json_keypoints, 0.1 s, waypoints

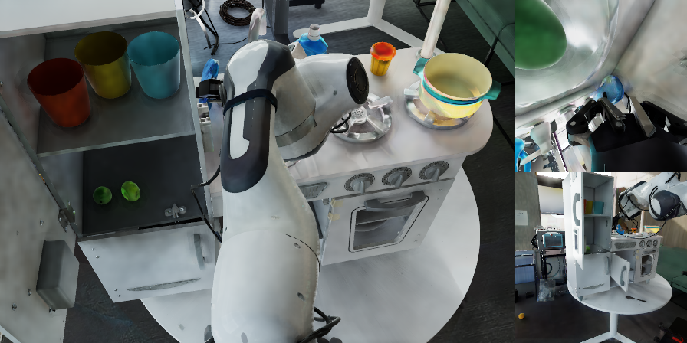R 821 -217 504, 73 42 -54, -5 82 57, 40. Camera 151 -1 1200, 54 -25 -81, -44 -90 -1
{"arm": {"points": [733.4, -267.7, 569.5, 822.2, -242.0, 487.4, 819.1, -192.8, 521.2]}}

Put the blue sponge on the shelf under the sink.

{"arm": {"points": [732.2, -267.2, 570.1, 820.3, -226.0, 499.1, 819.1, -209.0, 510.5]}}
